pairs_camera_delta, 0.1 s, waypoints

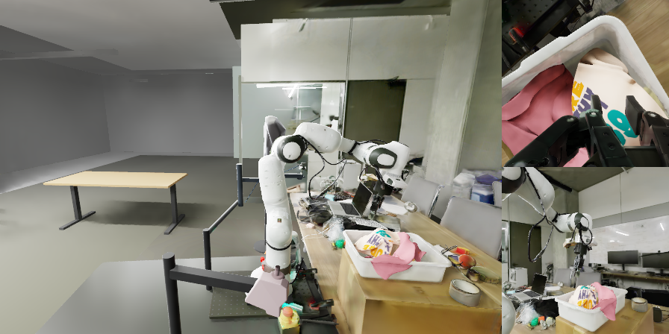R 562 225 1093, -21 95 25, 60 -8 80, 25. Camera 913, 0 -98 -20

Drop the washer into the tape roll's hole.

position x=-41 y=-3 z=+35 rotation rx=+0.8 ry=-8.6 rz=+0.1 grip=+1
